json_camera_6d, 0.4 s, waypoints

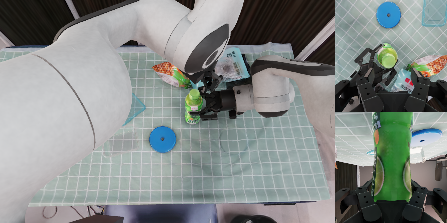R 88 -25 780, -96 12 26, 1 91 -42, 55. L 88 -95 644, -2 37 93, -68 -68 26, 65. Camera 842, 2 -37 -93
{"right": {"position": [0.088, -0.025, 0.780], "rotation": [0.284, 0.400, 0.871, 0.005, 0.908, -0.419], "gripper": 0.055}, "left": {"position": [0.088, -0.095, 0.644], "rotation": [-0.731, 0.629, -0.264, -0.682, -0.685, 0.258], "gripper": 0.065}}

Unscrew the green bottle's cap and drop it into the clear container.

{"right": {"position": [0.082, -0.037, 0.790], "rotation": [0.243, 0.360, 0.901, -0.013, 0.930, -0.368], "gripper": 0.016}, "left": {"position": [0.088, -0.095, 0.645], "rotation": [-0.731, 0.628, -0.267, -0.682, -0.684, 0.258], "gripper": 0.065}}
